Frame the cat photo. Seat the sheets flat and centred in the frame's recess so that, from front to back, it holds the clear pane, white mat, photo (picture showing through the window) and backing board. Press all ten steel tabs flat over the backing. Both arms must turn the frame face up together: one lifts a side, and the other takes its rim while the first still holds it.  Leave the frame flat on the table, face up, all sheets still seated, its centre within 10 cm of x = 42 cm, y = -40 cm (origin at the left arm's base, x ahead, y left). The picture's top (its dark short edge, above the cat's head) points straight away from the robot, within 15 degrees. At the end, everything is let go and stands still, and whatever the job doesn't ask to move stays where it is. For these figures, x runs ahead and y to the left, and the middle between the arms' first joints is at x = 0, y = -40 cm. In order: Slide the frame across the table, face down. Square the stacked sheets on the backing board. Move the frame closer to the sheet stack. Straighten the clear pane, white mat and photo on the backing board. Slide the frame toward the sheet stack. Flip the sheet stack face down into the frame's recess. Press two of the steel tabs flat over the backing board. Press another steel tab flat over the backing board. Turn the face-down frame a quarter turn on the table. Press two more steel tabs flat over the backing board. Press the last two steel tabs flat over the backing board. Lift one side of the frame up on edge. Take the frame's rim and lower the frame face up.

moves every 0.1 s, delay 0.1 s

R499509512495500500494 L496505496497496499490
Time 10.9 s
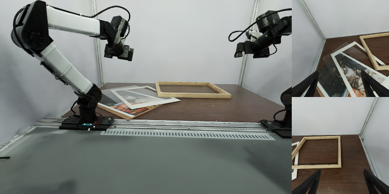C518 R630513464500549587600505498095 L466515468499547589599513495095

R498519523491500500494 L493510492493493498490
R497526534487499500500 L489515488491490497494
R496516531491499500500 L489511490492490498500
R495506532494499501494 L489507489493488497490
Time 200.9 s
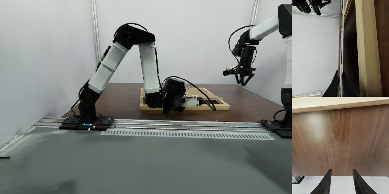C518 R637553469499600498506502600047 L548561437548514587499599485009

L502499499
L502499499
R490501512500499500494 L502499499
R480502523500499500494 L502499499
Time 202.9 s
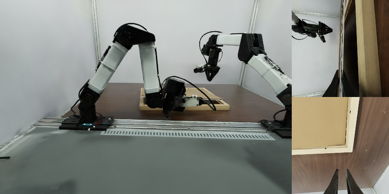C518 R603554503496600508499492600019 L548561437548514587499599484009

R490515517505501502500
R493519515503501501500
R495521513
R496523510
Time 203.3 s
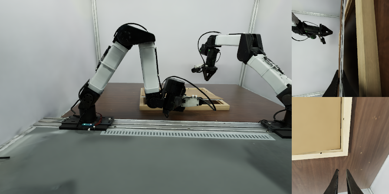C518 R601555506494599513499487599019 L548561437548514587499599484009

R496525509
R495524509
R495522509
R496519508
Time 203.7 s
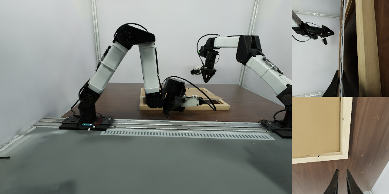C518 R600558507495599512499488599019 L548561437548514587500599484009

R497518507
R498518505
R499517504
R499516505
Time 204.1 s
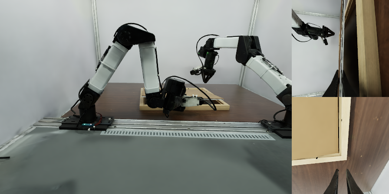C518 R599559508494599513499487599019 L548561437548514587500599484009

R499516504
R499515503
R499509503
R500501502
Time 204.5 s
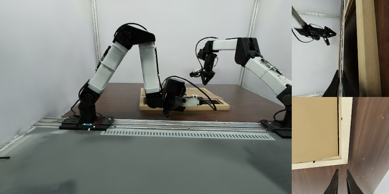C518 R599563508495599511500489599019 L548561437548514586500599484009

R500498501
R500498501
R500498501
R500498500
R500497500
R500498500
R500498500
R500498500
R500498500
R512495495498499505500
R524492490495499510500
R535489485492498515507
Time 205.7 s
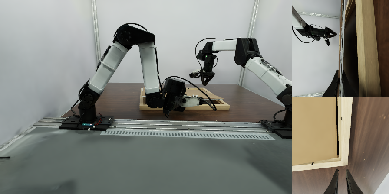C518 R600566506494600507500493600019 L548561437548514586500599484009

R542476487494498519507
R541468488496497521510 L498491501498500500491
R535468484495495522506 L498483502496500500491
R517475485497494517500 L498470502493500500491
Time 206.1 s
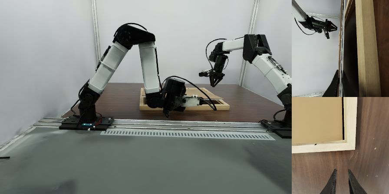C518 R616563506479598502504499600029 L548560437549515586499599483009

R504482484496494512500 L497457503491499499491
R493484486498494508500 L497450504490499499492
R491485487499495506500 L496449507491498500492
R493486489499496505500 L493464509494496502492
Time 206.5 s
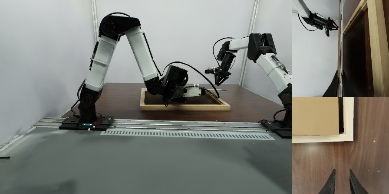C518 R619562504472596499502502600030 L551547435554522581504596471009

R494486490499496504500 L488471513498494507492
R495486492500497503500 L482478517501492511492
R496488495 L479478519503490512492
R498492497 L479475521505489510492
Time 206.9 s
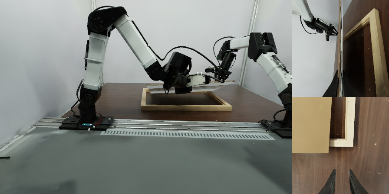C518 R617559502469595497499502600030 L554542432559530575503592460008

R499498498 L481472524507488508492
R500504499 L481474525508488508492
R501506500 L482476525509488509492
R501505500 L481475525509488508492
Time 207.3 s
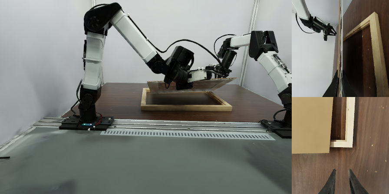C518 R617557502468595498499502600030 L555539432558533574503590457008

R501505500 L481473525510488508492
R501505500 L481473525510488507492
R501505500 L481474525511488507492
R501504501 L482475525511488507492
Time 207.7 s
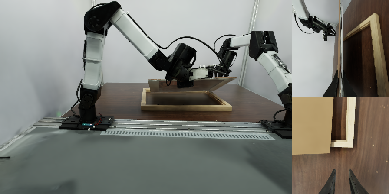C518 R617557501468595497499503600030 L556537433557535574502590456008

R501503502 L481476525511488507492
R501503502 L480478525511488507492
R501503502 L479480525512488507492
R501503502 L478481524512489507492
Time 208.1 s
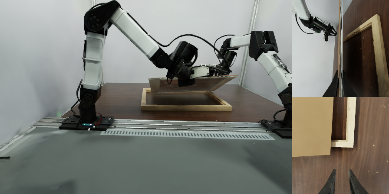C518 R617557501468595497499503600030 L557536433557535574503590456008

R501503502 L479481524512489507492
R501503502 L479481524512488507492
R501503502 L479481523512489507492
R501502502 L481482520511490506492
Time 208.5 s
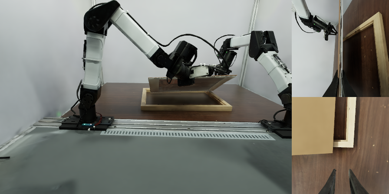C518 R617557501468595497499503600030 L555535435555535576503590457008

R501502501 L484485515510491505492
R500502501 L487490511509492505492
R501500502 L491496507507493504492
L493499505504495503492
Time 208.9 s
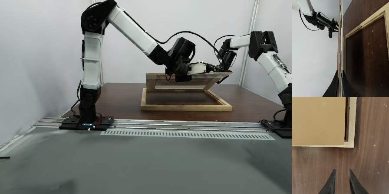C518 R617558501468595497499503600030 L553532438551531580501593463008

L496499503503496501492
L498501501
hold
L501502499
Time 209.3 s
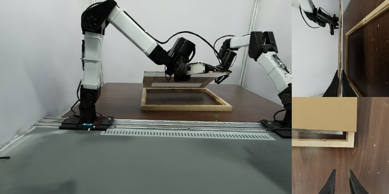C518 R617558502469595497499503600030 L551531440547530583501594466008

L502503499
L502503499
L502503499
L502503499
L502503499
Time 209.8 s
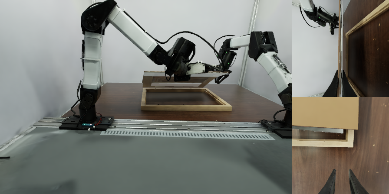C518 R617558502469595497499503600030 L551530440547529583502594466008

L502503499
L501504499
L501504499
L501504499
L501503499
L502501499500502500492
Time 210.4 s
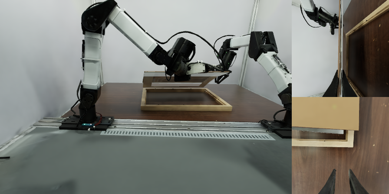C518 R617558502469595497499503600030 L551531440547529583502594466008

L502502497500504500492
L503504496500505500492
L503507495500506501492
L501510495500506502492
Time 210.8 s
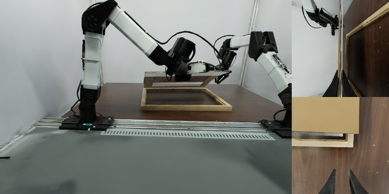C518 R617558502469595497499503600030 L552530439549528583504594466008

L499512496500505503492
L498513496500504504492
L498511497500504504492
L498510497500504504492
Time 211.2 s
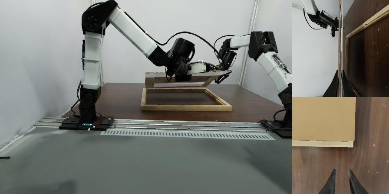C518 R617558502469595497499503600030 L553530439550527582505594466008

L498510497500503504492
L498510497500503505492
L498509498501503504492
L499506499500502503492
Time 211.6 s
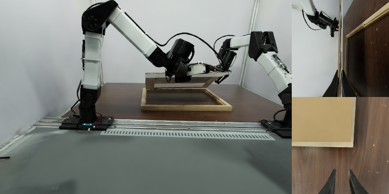C518 R617558502469595497499503600030 L552532438551529581502594466008

L499503499
hold
L500498500
L500498501
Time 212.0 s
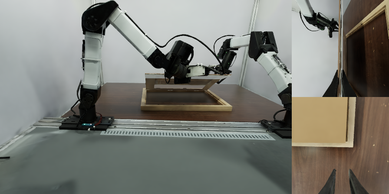C518 R617558502469595497499503600030 L552533438552530580499594466008

L500498501
L500498500
L500498500
L500498500
L500497501
L500497501
L500497501
L501496500
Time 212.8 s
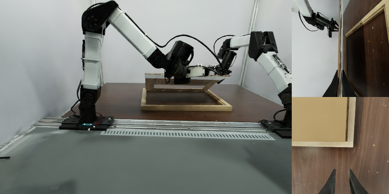C518 R617558502469595497499503600030 L552534438552530580499594466008

L501496500
L501500500
L500503501
L500508501
L500513501
L500513500
L499518500
L498520500500500499492
L498521500
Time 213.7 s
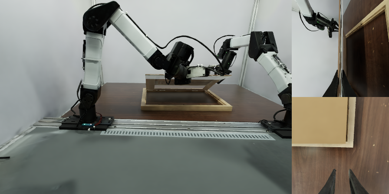C518 R617558502469595497499503600030 L553535438552529580500594466008

L498518500
L498517500
L498516500
L498517500
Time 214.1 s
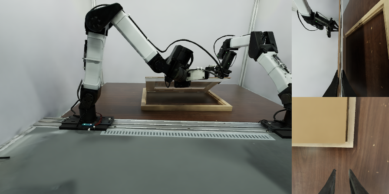C518 R617558502469595497499503600030 L553537438552529580501594466008

L499516500
L498514500
L498511500
L498511500
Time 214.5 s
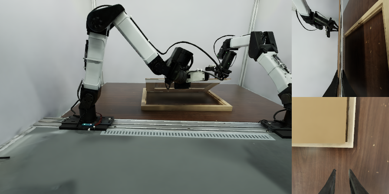C518 R617558502469595497499503600030 L553539438552529580501594466008

L498511500
L498511500
L498510500
L499506500
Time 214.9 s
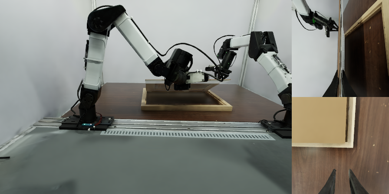C518 R617558502469595497499503600030 L552541438552528580501594466008

L499503500
hold
hold
hold
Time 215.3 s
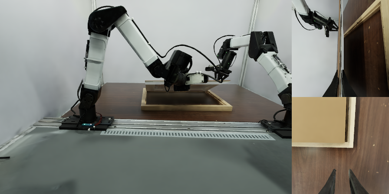C518 R617558502469595497499503600030 L552541438552528580501594466008

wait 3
L500504501
L501508501
L500511502
L500513502
L499513503501500500492
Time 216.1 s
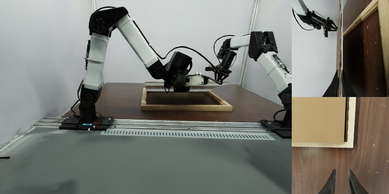C518 R617558502469595497499503600030 L552544438553529580500594465008

L499512504502499500492
L500515503504499500492
L500518503506500501492
L499523500508500501492
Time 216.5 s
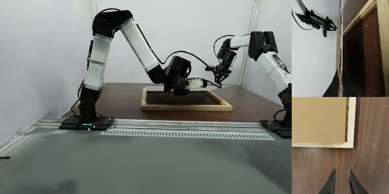C518 R617558502469595497499503600030 L552547439553526581502595468008

L499524498509500501492
L499521497508500502492
L498519496507500502492
L497516495506500502492
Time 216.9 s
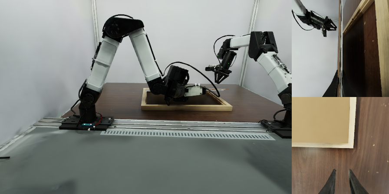C518 R617558502469595497499503600030 L552553440553519583502597476008

L497515495505500502492
L498514495505499502492
L498513495504499502492
L498514495504499502492
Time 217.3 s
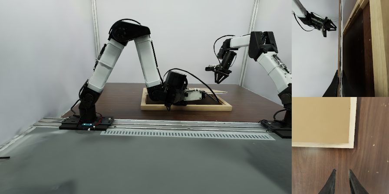C518 R617558502469595497499503600030 L552556439553515584502598481008

L498512495504500502492
L498509495503500502492
L498507496
L498505496
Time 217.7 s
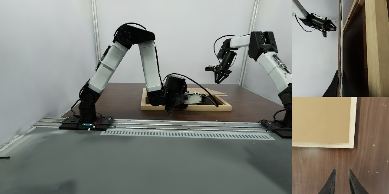C518 R617558502469595497499503600030 L552558439553513584502599483008

L498504496
L498504496
L498504496
L498504497
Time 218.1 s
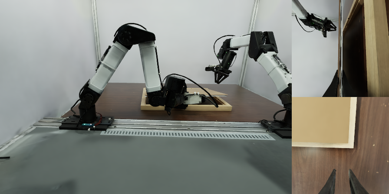C518 R617558502469595497499503600030 L552558438553513584502599484008

L499503498
L499503500
L499503500
L499503501
L499503501
L499503501
L499503501
L499503501
L499503501
L499503501
L499503500
L499503501
L498503501499498501492
L498504501
L497504501
L497504501
L498504501
L498504501
L498504501
L497504501
L498503501
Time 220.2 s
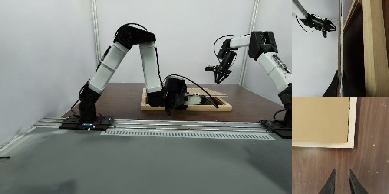C518 R617558502469595497499503600030 L552559438553512584502599484008

L498503501
L498503502
L498503502
L498503502
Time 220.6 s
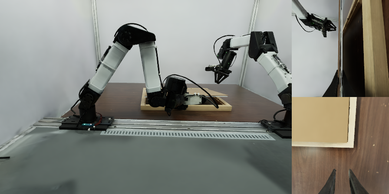C518 R617558502469595497499503600030 L552559437553513584502599484008

L499503501
L499502501
L499502501
L499502500
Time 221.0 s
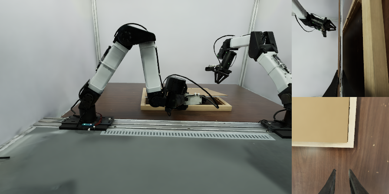C518 R617558502469595497499503600030 L552559437552513584502599484008

L499502500
L499502500
hold
L499502500
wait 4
L500498502498498503514
L501495504497496505514
L502491505490496504525
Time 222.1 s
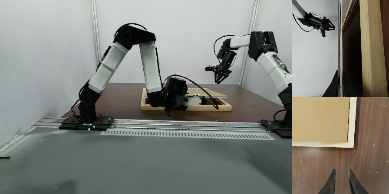C518 R617558502469595497499503600030 L549564438547519586493598482021

L511475505485499494514
L511476505480501493522
L513478505477503491514
L516479504475504490520
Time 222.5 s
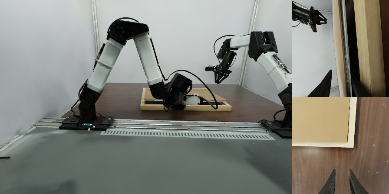C518 R617558502469595497499503600030 L548562440541531586491595470047

L517482503474505490512
L519481502473505489518
L519483501472505489511
L519483501472505489515
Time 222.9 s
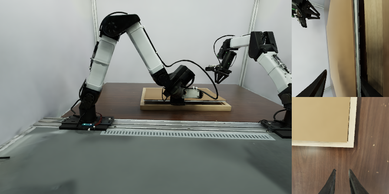C518 R617558502469595497499503600030 L547562443538549578492586450069

L519485499472506489509
L520484498472506488514
L520484497472506488509
L520485495473506488508
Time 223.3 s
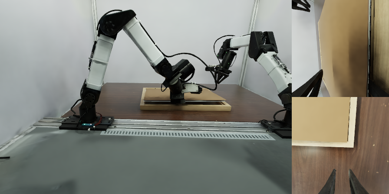C518 R617558502469595497499503600030 L547563446536565567495573432085

L521486493473506489500
L522485492474506488500
L523485491474507488500
L525484489477506487500
